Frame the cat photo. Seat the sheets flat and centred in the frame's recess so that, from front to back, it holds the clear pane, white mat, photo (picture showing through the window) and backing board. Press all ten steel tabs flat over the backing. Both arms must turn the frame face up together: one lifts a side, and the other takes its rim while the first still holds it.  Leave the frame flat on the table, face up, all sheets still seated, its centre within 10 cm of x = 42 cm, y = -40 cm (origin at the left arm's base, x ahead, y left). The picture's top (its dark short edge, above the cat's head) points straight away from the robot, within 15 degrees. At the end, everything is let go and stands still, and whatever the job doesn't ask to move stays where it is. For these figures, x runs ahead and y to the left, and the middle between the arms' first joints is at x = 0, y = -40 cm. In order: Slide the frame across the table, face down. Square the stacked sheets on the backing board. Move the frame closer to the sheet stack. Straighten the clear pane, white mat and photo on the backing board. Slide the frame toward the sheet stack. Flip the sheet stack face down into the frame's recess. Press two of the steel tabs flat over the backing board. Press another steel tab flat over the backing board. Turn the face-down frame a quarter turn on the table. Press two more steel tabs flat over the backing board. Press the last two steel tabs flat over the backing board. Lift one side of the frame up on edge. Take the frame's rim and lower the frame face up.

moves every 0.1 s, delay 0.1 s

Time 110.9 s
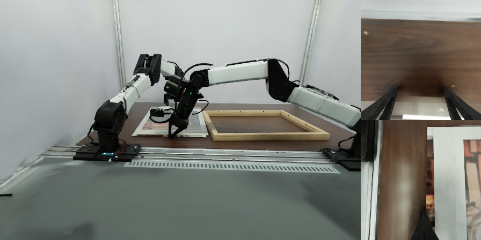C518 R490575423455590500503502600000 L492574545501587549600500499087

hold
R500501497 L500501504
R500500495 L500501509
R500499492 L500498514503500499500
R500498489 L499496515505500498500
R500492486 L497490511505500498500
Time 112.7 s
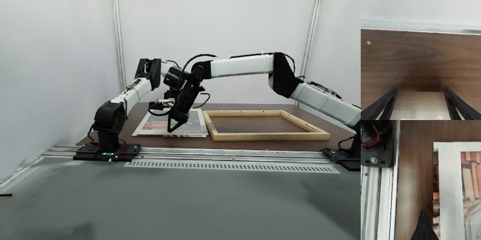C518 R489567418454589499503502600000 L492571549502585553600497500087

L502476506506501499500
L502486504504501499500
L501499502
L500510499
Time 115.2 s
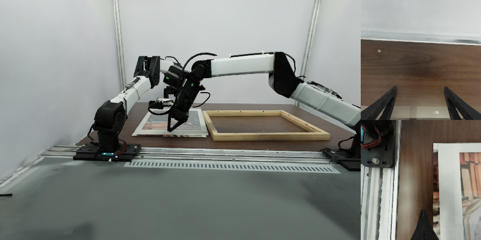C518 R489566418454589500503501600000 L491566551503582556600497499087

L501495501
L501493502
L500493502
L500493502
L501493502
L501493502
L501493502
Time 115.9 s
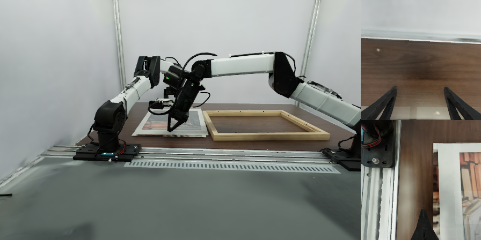C518 R489566418454589500503501600000 L492566551503582557600497499087

L500495502
hold
L499503498
L499508497
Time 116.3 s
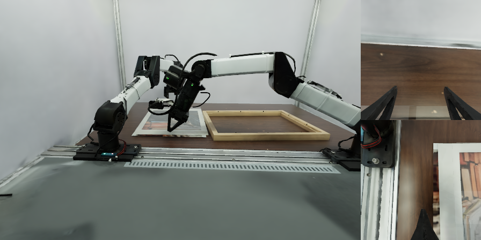C518 R489566418454589500503501600000 L492562552504581559600496499087

L499510496
L499509497
L499509498
L499508498
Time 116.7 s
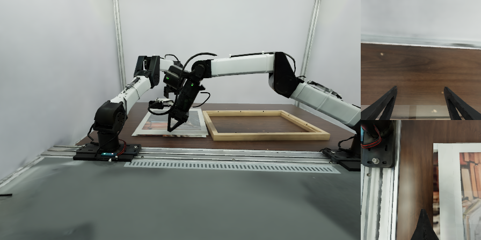C518 R489566418454589500503501600000 L492562552504581559600496499087

L500508498
L500508498
L500507499
L500507499
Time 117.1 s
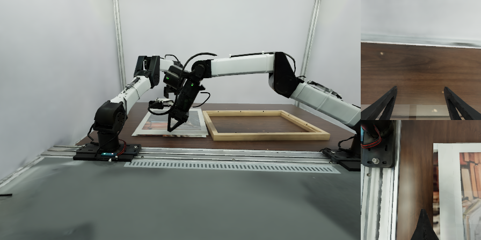C518 R489566418454589500503501600000 L492563551503582558600497499087

L500503501
L501503501
L500503501
hold
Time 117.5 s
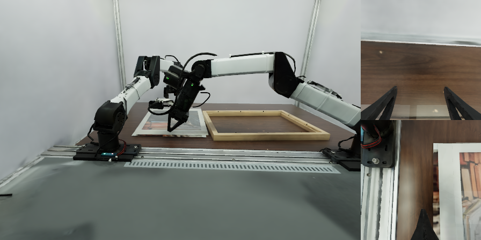C518 R489566418454589500503501600000 L492565551503582557600497499087

hold
L501496501
L501496501
L501496501
L500496501
L500496501
L501497501
L501496501
L501497501
L500497501
L500497501
L500497501
L500497501
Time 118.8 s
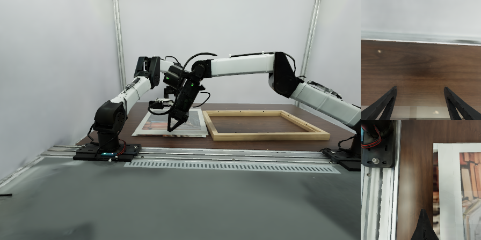C518 R489566418454589500503501600000 L492565551503582557600497499088

L500498500
L500498500
L500498500
L500498500
L501498500
L500498500
L500498500
hold
L501498500
hold
R502506503501500499500
R503512507502500498500
R503517508502500497500
R503523507501500496500
R503526506501499496500
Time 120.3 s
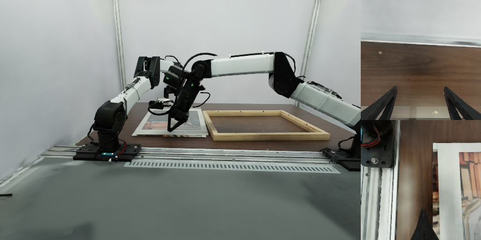C518 R489568418455589501503501600000 L492564552503581558600497499088

R502524506501499497500 L499502499
R502516505 L499503499
R501512504501499498500 L500502499
R501512503 L500502499
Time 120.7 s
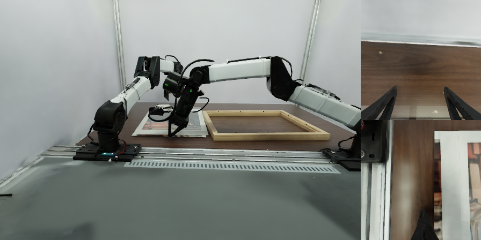C518 R490572419457590500503501600000 L492564552503582558600497499088

R501513503 L500502499
R503511504 L499502499
R503506505502499500500 L500502499
R503504508 L500502499
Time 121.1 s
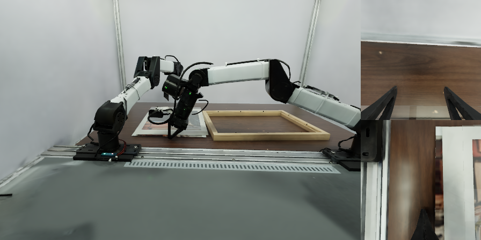C518 R489574419457590500504502600000 L492564552503582558600497499088

R503504510 L500502499
R503502513
R503502515
R502502515502499501500 L501496502
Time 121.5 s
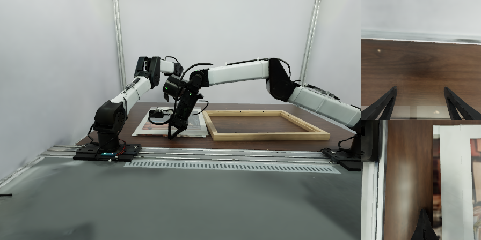C518 R490575421457590501504501600000 L491566551503583556600497499088

R501502513 L501494503
R502504512 L501494502
R501504511 L501494502
R501504513501498502500 L501495502
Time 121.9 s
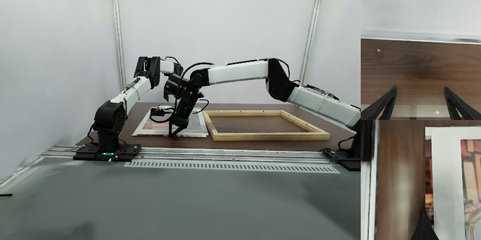C518 R490574425456590502504500600000 L492566551503583556600497499088

R501504514502498502500 L500495502
R502505511 L500495501
R504505512 L501495501
R506506513 L501495501
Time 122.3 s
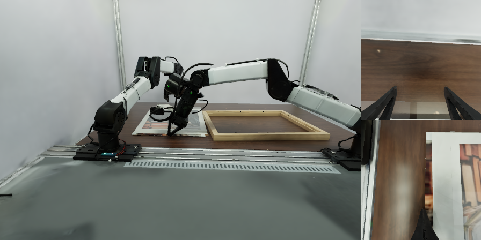C518 R489574426453588501503500600000 L492566551503582557600497499088

R506506513 L501495501
R506505514 L500496501
R506506512 L500497500
R505506509
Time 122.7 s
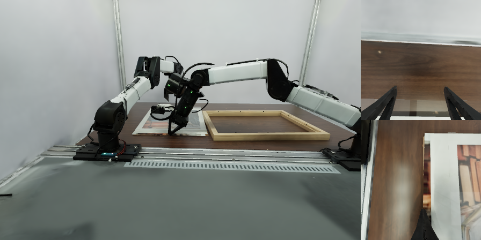C518 R489573429452588502503500600000 L492565552503582557600497499088

R504507504
R503507500
R502506500
R502506500
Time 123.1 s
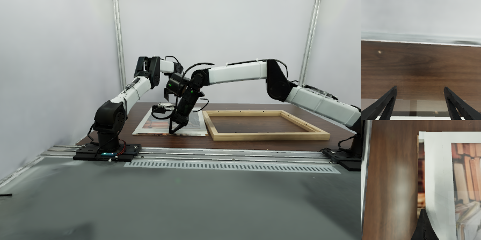C518 R490573430453588502504499600000 L492565552503582557600497499088

R502506500
R502506500
R502506500
R502506500
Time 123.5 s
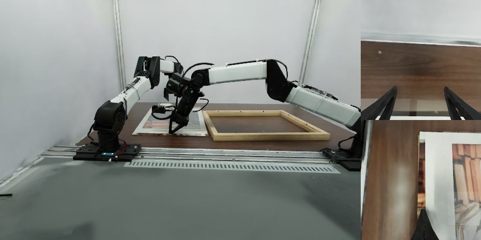C518 R489573430453588502502499600000 L492564552503582558600497499088

R502506500 L500502499
R503506500 L500504499
R503506500 L500505499
R503505500 L499504499
R502500499500501500500 L499507498
R502494499 L499509496498500501500
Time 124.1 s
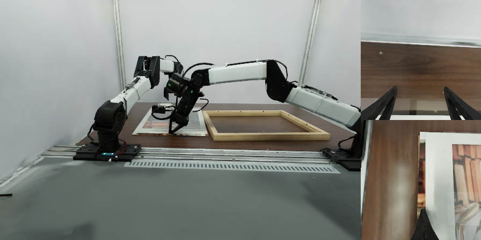C518 R489574430453588502502499600000 L492564551503582558600497499088

R503490499 L500510495
R503487499 L501504498500501501500
R503487495 L500502498
R503486492 L501500500502500501500
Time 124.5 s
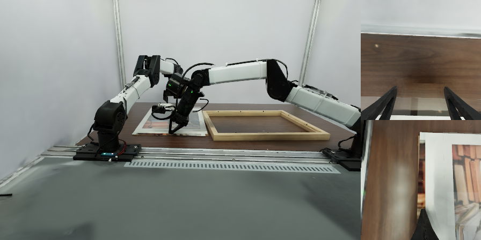C518 R490573430453588503502498600000 L491569549502584554600498499088

R502487493 L501498501
R502488490 L502497503
R502488487 L502498502502500501500
R502489484499501499500 L501500500
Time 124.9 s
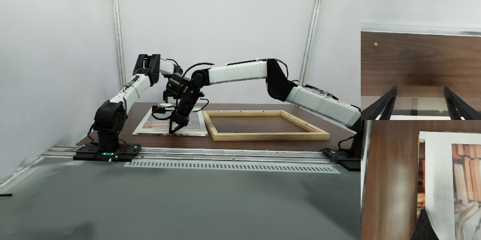C518 R490574430453588504502497600000 L490570548502584554600498499088

R502489483 L501499500
R502490483497500499500 L501501499501500502500
R502492483496500499500 L502501499
R502492484496500499500 L502500500
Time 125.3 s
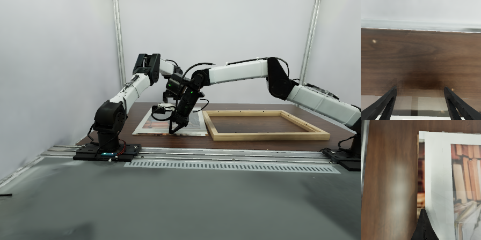C518 R490574430453588506503495600000 L490571548501585553600499499088

R502492484496500499500 L502499500
R502492484496500499500 L503496502
R502492484496500499500 L504494503
R502492484496500499500 L503495503
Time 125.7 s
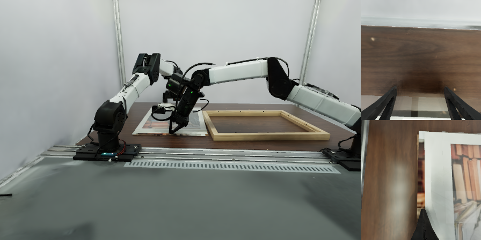C518 R490574430453588506504495600000 L490572547501585552600499499088

R502492484496499499500 L503495502
R501491486497499500500 L503495502
R501492491 L502496501
R500492498 L501497501
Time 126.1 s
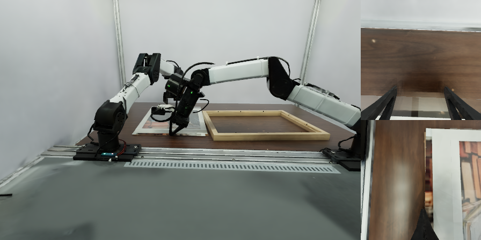C518 R491575425457590502503499600000 L491571547501584554600500499088

R497488506500501504500
R495488509501501504500
R495488509501501504500 L499502500
R494488509502501504500 L499502500
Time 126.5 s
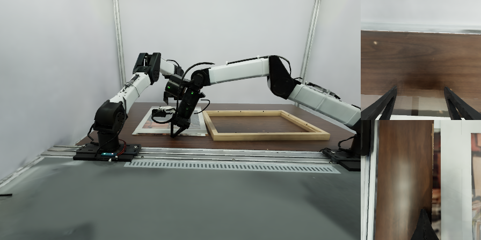C518 R492575424457590501503500600000 L491570548500584555600500499088

R494488508502501504500 L499502500
R493488507502500504500 L499502500
R494489507502500504500 L499502500
R495492506502500503500 L499502500
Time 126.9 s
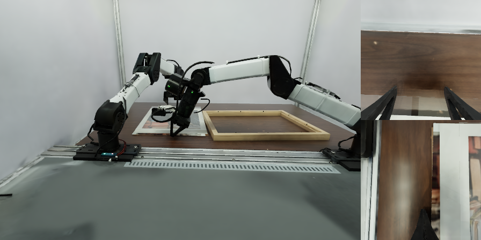C518 R490572424455589502503500600000 L491570548500584555600500499088

R499500504 L499502500
R499501502 L499502500
hold
hold
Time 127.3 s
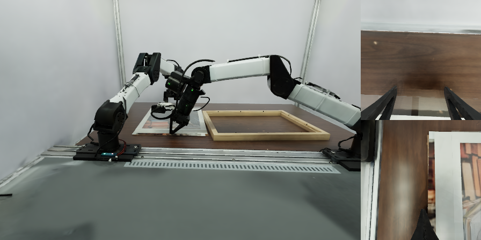C518 R490572425455589502503499600000 L491570548500584555600500499088

hold
hold
hold
R501502500
R501502499
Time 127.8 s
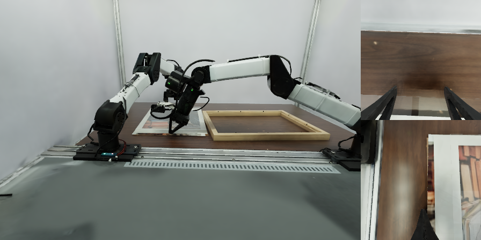C518 R490571425454589502503499600000 L491570548500584555600500499088

R502503499
R502502499
R502502500
hold
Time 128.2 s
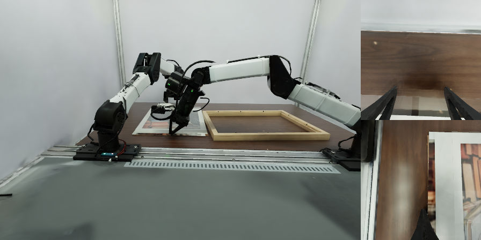C518 R490572425454589502503499600000 L491570548500584555600500499088

R500498500
R500498500
R500502499 L500505499
R500505498499500499500 L500509499
R500509498 L500515498497501500500
R499510499 L500520497496501501500
R499511500499501498500 L500521496496501501500
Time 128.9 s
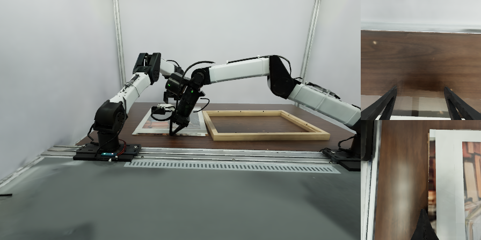C518 R490573425455589502503499600000 L491571548500584555600500499088

R500513500499501497500 L501524495495501501500
R500512502499501498500 L501524493494501501500
R503519503499501498500 L501525490492501501500
R506526505498501496500 L501523486491501501500
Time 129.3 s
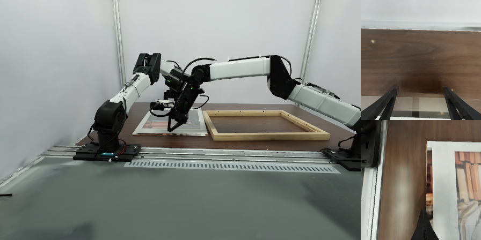C518 R489570426452588503503498600000 L491573547500585553600501498088

R506525506498500496500 L500518484491500500500
R501512509500500500500 L499517479490500500500
R500511511 L498516475488500501500
R499511509 L498515470486499501500
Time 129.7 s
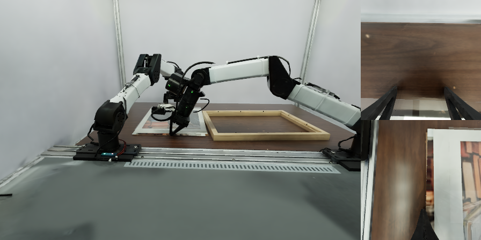C518 R490573427454589503503498600000 L491574545501586551600500498088

R500511505 L497514465484499501500
R499511502 L497514461482499502500
R499511501 L498514459481500502500
R499511501 L498514458481500502500
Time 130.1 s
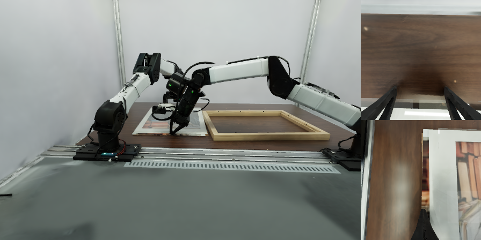C518 R490573428454589503503498600000 L490574541500589545600500498088

R499511500 L499513457482500502500
R499511500 L499512462485500502500
R499510501 L500513463484500502500
R500510500 L500512465485500502500
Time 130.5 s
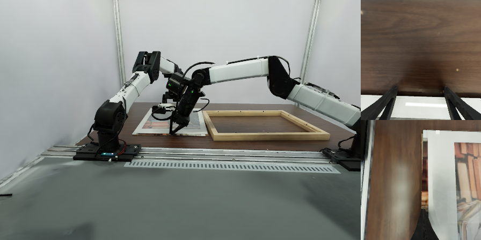C518 R490573428454589503503498600000 L490574536500593538600501499088

R500509500 L501512467485500501500
R502509500 L501512469486500501500
R503509501 L501511467485500501500
R503508502 L501512465484500501500
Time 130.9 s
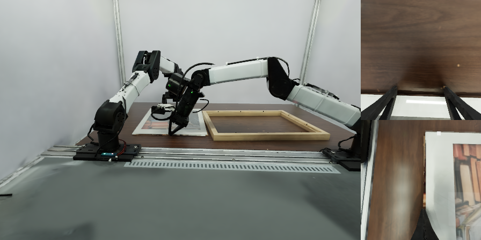C518 R489574428452588501502500600000 L490574535500593536600501499088

R503508502 L502512463484500501500
R504508503 L502512462483500501500
R505507504502502498500 L502512462483500501500
R506507505502502497500 L502512463483500501500
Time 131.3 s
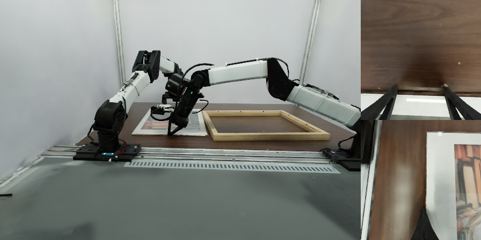C518 R489574426452588500501501600000 L489574534500594534600501499088

R505505506502502498500 L502512464484500501500
R505504506502502498500 L502513465484500501500
R505504506502502498500 L502514466485500501500
R505504506502502498500 L502514466485500501500
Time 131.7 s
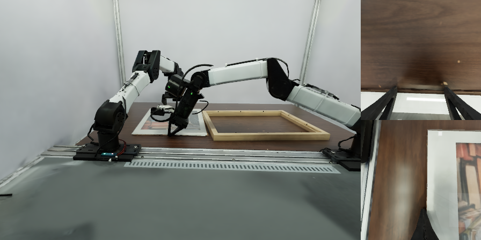C518 R489575426452588500501501600000 L489573533500594533600501499088

R505504506502502498500 L502514466485500501500
R505503506502502498500 L502514466485500501500
R505504506502502498500 L502514466485500501500
R505504506502502498500 L501514467485500501500
R505504506502502498500 L500514468485500501500
R506504507502502498500 L498516470486500502500
R506504508502502498500 L498516471486500502500
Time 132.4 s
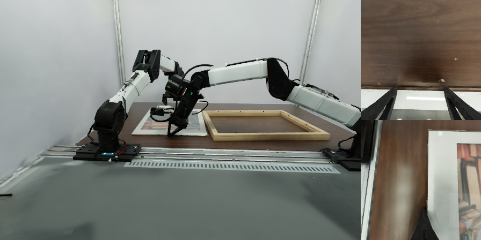C518 R488575426452588500500501600000 L490573532500595533600500498088

R506504508502502498500 L498516471486500502500
R506504507502502498500 L498516472486500502500
R506504508502502498500 L498516472486500502500
R506504508502502497500 L498516471486500502500
